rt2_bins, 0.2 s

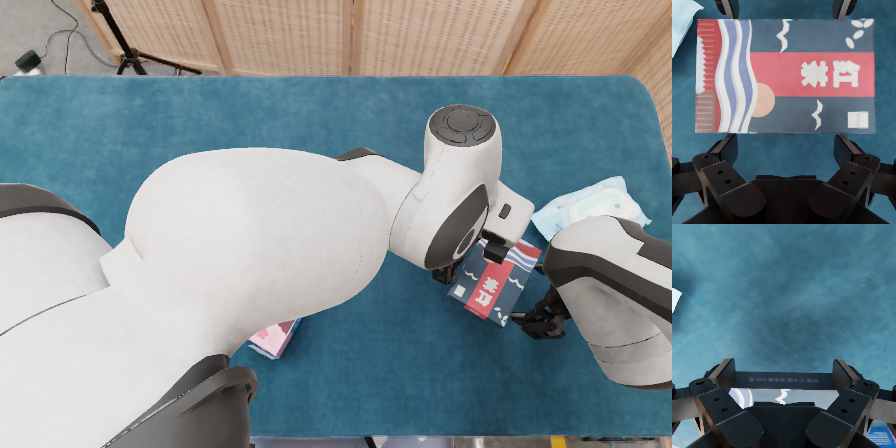R 375 -274 101, 17 33 -93, -91 42 -1, 85. L 424 -165 104, -10 -23 -97, -91 42 -1, 85. Camera 157 4 855, 36 5 -93, 13 -99 0

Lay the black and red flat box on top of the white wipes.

0 144 111 133 127 129 142 0 139 113 133 128 128 142 0
